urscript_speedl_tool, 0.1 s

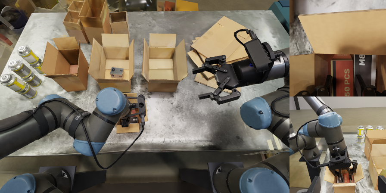R 160 401 232, -94 34 -7, -7 0 100, 87. L -77 663 228, 6 97 22, 9 21 -97, 40. Camera 749, 0 90 43, 100 -1 0

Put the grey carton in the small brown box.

speedl(in_tool([0.000, 0.000, 0.000, 0.00, 0.00, 0.00]), a=5) # right
rq_move(0) # right
speedl(in_tool([0.002, -0.007, -0.038, 0.00, 0.00, 0.00]), a=5) # left
rq_move(116) # left
